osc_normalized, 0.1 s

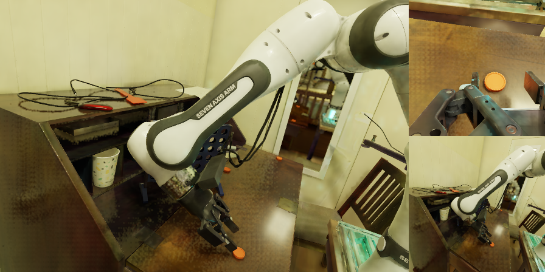R 388 131 36, -77 -16 -61, -19 98 -1, 58. Camera 332 594 439, 33 -89 -33, -91 -40 15

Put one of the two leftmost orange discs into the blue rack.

[-0.007, -0.002, -0.014, 0.000, 0.000, 0.000, -0.20]
